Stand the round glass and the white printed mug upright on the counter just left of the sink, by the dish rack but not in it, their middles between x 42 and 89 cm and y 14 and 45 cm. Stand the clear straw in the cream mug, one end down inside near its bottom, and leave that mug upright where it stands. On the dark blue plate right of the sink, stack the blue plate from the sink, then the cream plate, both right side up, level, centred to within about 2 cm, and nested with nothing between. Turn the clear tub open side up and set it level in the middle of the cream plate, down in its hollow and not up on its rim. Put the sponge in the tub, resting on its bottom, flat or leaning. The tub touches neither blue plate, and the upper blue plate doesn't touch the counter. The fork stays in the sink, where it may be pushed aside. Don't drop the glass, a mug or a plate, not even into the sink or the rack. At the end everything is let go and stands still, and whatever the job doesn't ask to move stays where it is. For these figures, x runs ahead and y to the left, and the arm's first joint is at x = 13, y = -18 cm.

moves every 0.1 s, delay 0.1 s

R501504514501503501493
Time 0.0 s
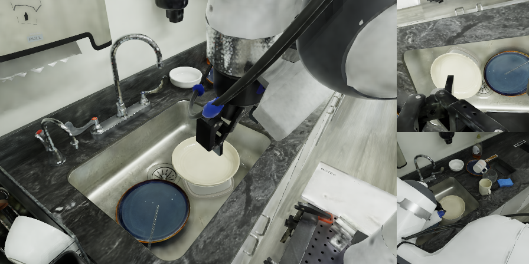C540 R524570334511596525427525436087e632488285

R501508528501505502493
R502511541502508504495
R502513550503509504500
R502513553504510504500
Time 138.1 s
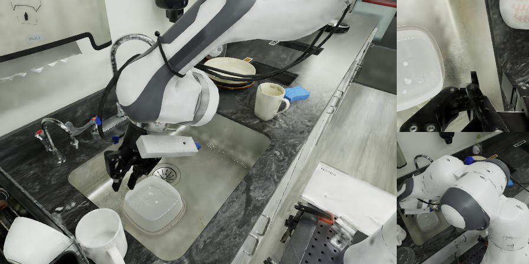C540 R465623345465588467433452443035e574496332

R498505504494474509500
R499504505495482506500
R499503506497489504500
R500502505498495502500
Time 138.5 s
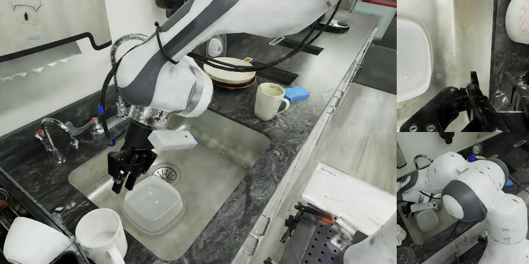C540 R464624345467583456449445434035e573498337

R501500504499497501500
R503500504
R504499506
R504500506
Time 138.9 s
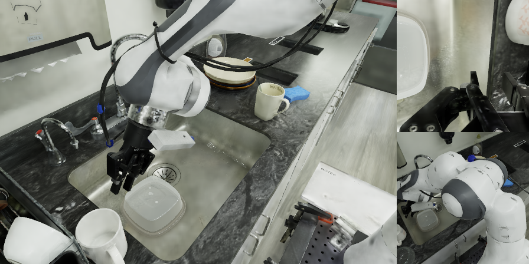C540 R464624345467583455451444433035e572499338

R503500505
R502501502
hold
hold
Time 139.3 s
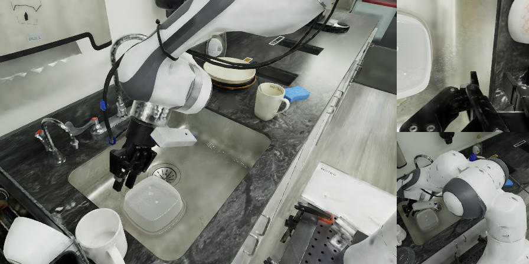C540 R465624346467582454451443433035e573499339

hold
hold
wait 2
R505505508502508497508
R510510515503516494508
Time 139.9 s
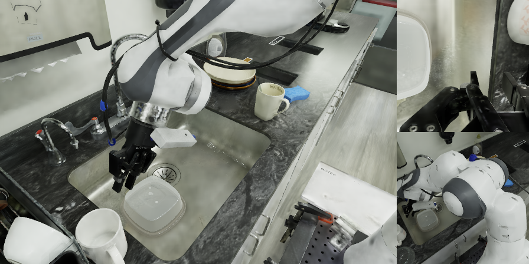C540 R465624346467582454451443434038e573499339

R515515521505523492505
R520518523506526490500
R522518522506527490507
R523516521506528489507
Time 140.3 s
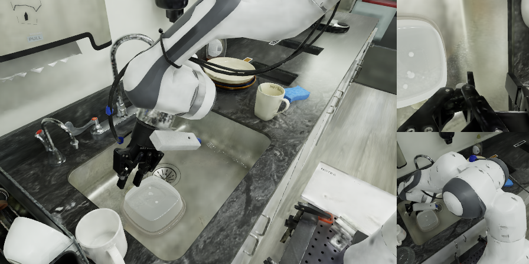C540 R468629353465586463433449445046e572499338

R523514521506528489505
R524512521506528489500
R524511521506528489507
R525510522506528489507
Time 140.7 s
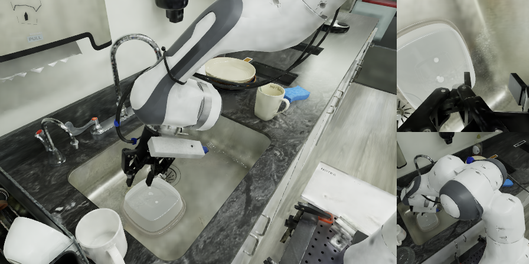C540 R472635359466591475416459464053e571499337

R525509522505528489505
R524509522504528489500
R524509522503528490508
R523510522502528490507
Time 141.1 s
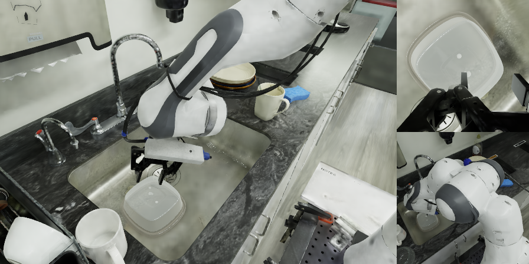C540 R478640365472595484405470488058e569500335

R522512522501527490506
R521513522501527490500
R520515522500527490507
R520516521499527490508
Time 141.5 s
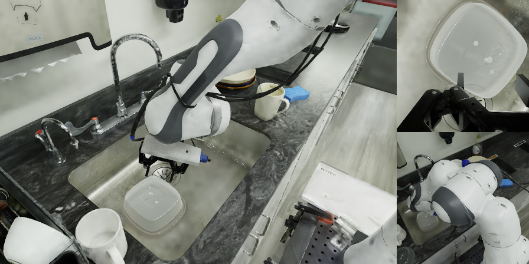C540 R484644372478597490403479514067e567500333

R519515520497527491505
R517515520496527491500
R510509515497520493500
R508508515498518494507
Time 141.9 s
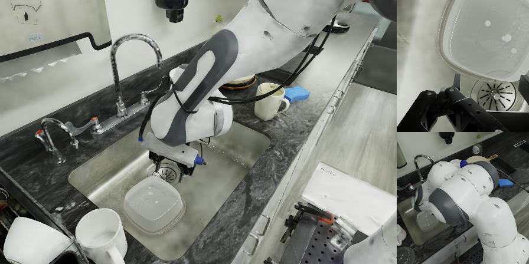C540 R490649378484598491408488538072e565502334

R506507513498517494507
R507508512498517494505
R504505509498512495500
R503504509499511496500
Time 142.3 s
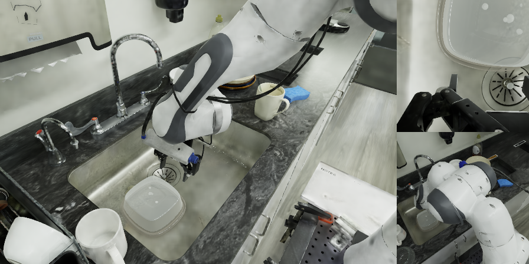C540 R493651381487599490415494552079e563504334

R503503508499510496500
R503503508499510496500
R504503507499510496500
R504503508499510496500
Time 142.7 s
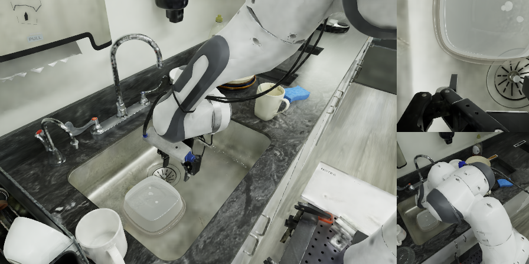C540 R494653383488599490420497559079e562505335

R504503508499510496500
R502502506499507497500
R500500503500505498500
R498499502500503498500
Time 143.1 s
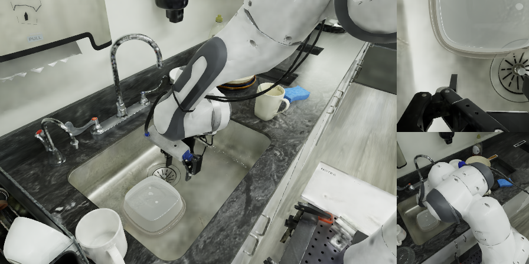C540 R495654385490599489423499564079e561506336

R498498501
R498497501
R499497501
R499498501
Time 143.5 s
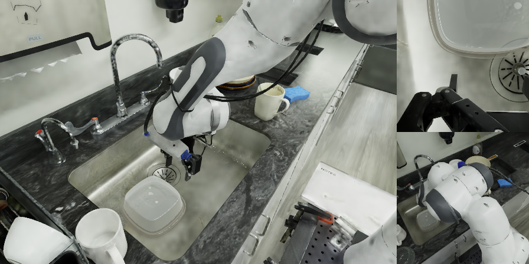C540 R495654385490599489424500565079e561507336

hold
hold
hold
hold
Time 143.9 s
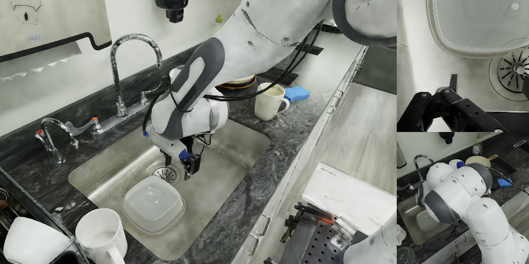C540 R495654385491599489425500566079e560507335

hold
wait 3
R499513498
R499527497
R494534492
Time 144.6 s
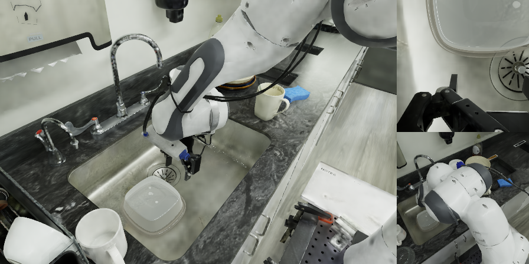C540 R496655385492599489425502566079e559508335

R487537488
R477528483498499505500
R470517479496498508500
R466508479492496511500
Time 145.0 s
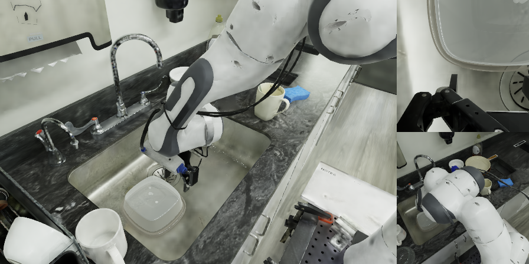C540 R492665379494599487423504564079e555513337

R468502482491494512500
R475500488491494511500
R480500488492496510500
R483500487492498508500
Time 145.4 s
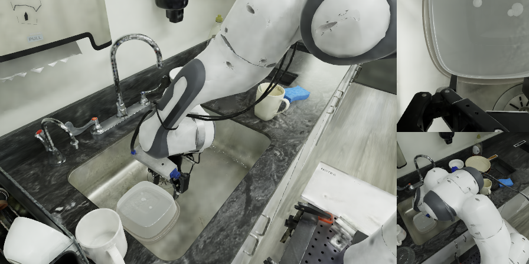C540 R485665374487597479420502559079e555515340

R485500486493499507500
R486499486494499507500
R489499488495500506500
R490499489496500505500
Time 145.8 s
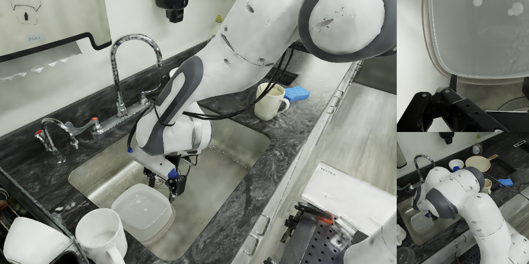C540 R482666370484595475419502559079e555516342

R491499490497500504500
R490499490497500504500
R490499489497500504500
R492499491497500504500
